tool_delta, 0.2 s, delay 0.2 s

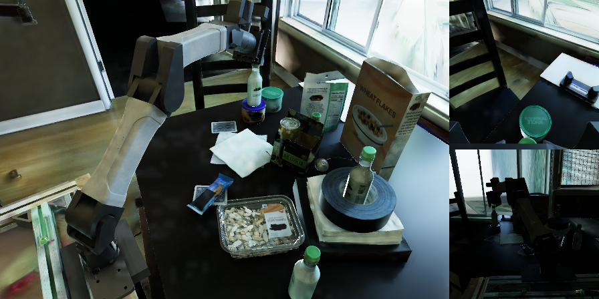R 86 414 893, 45 46 77, 86 0 -50, 46. Camera 634, -2 66 75, 100 2 0

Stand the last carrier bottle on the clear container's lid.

R517511432499503500501
